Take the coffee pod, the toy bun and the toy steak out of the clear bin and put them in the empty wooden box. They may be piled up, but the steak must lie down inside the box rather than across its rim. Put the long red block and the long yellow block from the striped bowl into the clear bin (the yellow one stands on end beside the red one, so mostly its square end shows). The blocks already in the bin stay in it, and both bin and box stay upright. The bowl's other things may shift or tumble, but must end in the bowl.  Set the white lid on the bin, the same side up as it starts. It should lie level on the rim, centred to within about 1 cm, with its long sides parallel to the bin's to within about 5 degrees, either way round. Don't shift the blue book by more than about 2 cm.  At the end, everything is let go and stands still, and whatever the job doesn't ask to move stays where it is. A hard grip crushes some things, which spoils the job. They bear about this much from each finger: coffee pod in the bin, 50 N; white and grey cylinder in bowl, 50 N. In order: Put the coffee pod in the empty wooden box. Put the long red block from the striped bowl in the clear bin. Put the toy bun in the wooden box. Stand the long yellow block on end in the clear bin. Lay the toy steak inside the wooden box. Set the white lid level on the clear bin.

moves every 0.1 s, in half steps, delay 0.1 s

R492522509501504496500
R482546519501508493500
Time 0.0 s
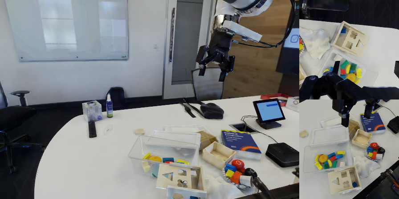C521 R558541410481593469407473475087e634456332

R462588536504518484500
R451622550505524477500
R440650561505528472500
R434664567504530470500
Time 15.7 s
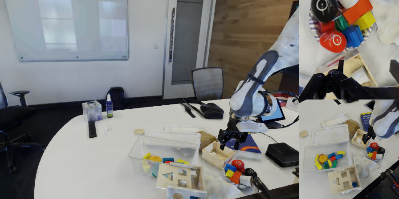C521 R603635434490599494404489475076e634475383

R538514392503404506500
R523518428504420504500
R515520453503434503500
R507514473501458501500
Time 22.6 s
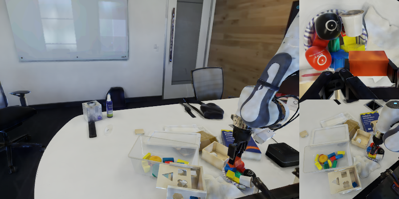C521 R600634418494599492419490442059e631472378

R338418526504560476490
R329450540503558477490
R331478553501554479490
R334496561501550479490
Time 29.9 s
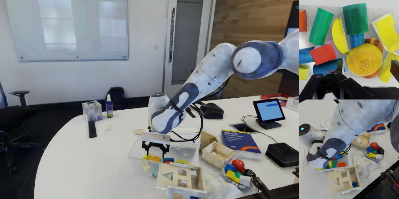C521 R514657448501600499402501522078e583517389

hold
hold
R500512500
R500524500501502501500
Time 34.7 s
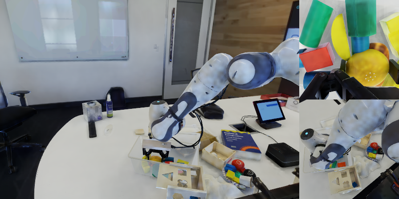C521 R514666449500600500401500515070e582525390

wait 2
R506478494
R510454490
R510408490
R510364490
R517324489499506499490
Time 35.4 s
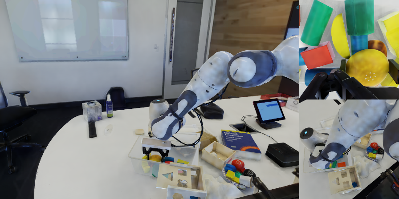C521 R513662449500600500401499516070e583522389

R524302484497512497490
R556304482496522499490
R586314481494530500490
R630352484494534500490
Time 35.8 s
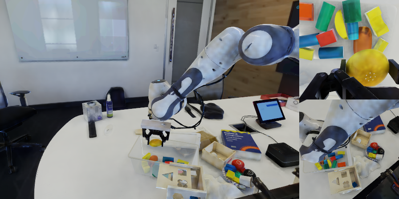C521 R513641452500600502402500519070e586507386

R661384487493536501490
R682426488494534503490
R689452489494532503490
R685470491497530506490
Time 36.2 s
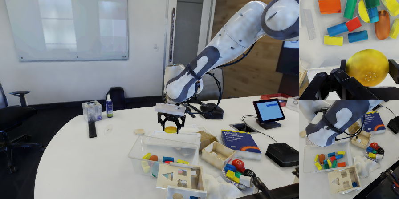C521 R536622455503600501407502537070e597488382

R678480492499528507490
R674482494500526508490
R671480497500524508490
R668484500500522508490
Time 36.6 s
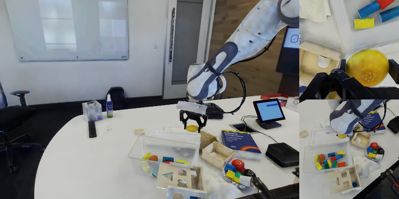C521 R564622458504600500414503551070e608481381

R667488504500522508490
R660508505500524508490
R654528505503528508490
R623562503503528508490
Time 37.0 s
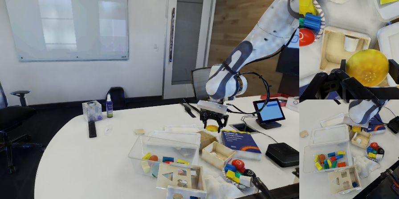C521 R591623461503600499422503562070e616478382

R595588503504530507490
R551594502503524506490
R520590503503518506490
R499560504503512506490
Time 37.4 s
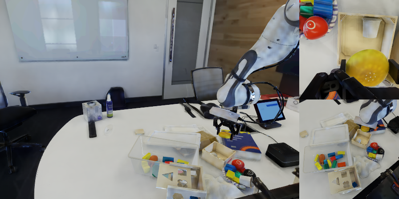C521 R607634461502600498431503572070e620481387

R492530511503508506490
R487506516503506506490
R487494516503506506490
R487500513503504506490
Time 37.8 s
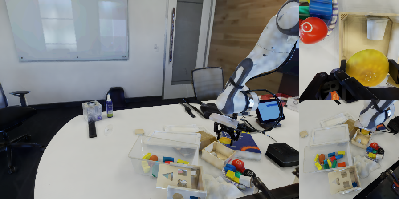C521 R608641461502600498433503574070e619486391

R489512509503504506490
R492522506
R493530504
R494526506
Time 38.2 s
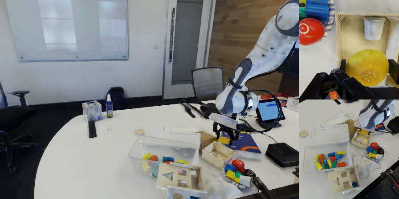C521 R607642461501600499434502575070e619486392

R494516509
R494508509
R494502509
R494500509
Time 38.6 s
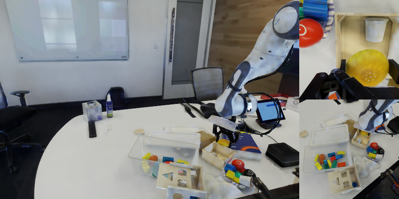C521 R607645461502600499434502575070e618488393

R496500507
R497500506
hold
hold
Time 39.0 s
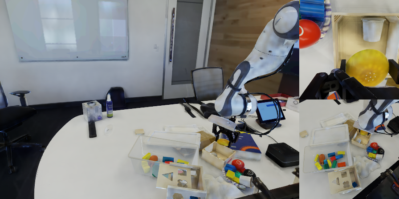C521 R607644462500600499435501576070e619488393

hold
hold
hold
hold
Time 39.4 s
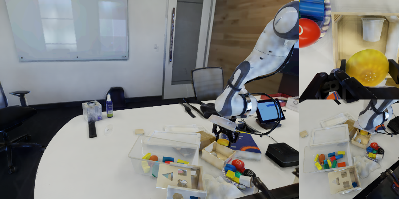C521 R607644462500600500434500575070e619489393

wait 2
R497520500
R494540500
R496560501
R499572504500502500490
R503574508
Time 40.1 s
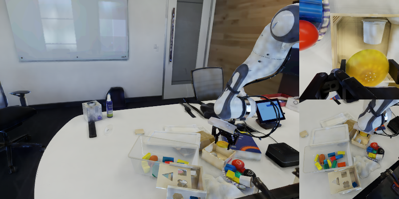C521 R606649462500600500434500575070e618492395

R506570511
R506546511
R502526510
R500508508
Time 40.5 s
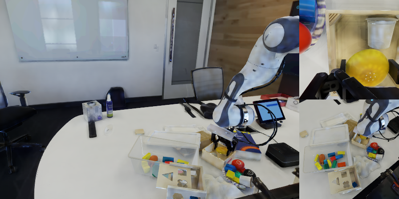C521 R607659462500600499435500576070e617499400

R497498506
R497504503
R499514501
R500524500
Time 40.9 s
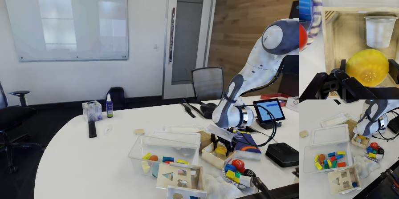C521 R607659463500600500435500576070e617501401

R500532500
R501526501
R500518503
R500508503
